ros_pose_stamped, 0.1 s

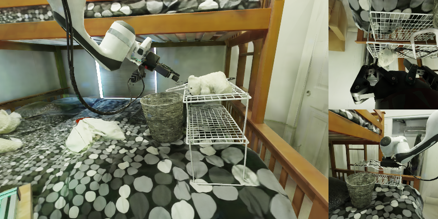R 705 62 418, 61 -60 -52, 70 71 1, 88. Camera 217 -476 507, 57 76 -30, 80 -61 -1
pose: {position: {x: 0.7055, y: 0.0621, z: 0.4177}, orientation: {x: 0.331, y: 0.806, z: -0.183, w: 0.455}}
gripper: {position: 0.0882}

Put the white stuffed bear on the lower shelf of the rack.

pose: {position: {x: 0.7199, y: 0.0440, z: 0.4086}, orientation: {x: 0.326, y: 0.815, z: -0.176, w: 0.446}}
